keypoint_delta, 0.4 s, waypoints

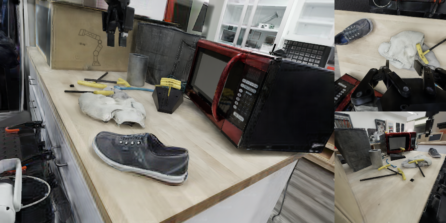R -143 70 647, 10 98 -15, -67 18 72, 64. Camera 303, 7 37 93, 98 -18 0

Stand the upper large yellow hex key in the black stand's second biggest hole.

R546544567382501496460485484
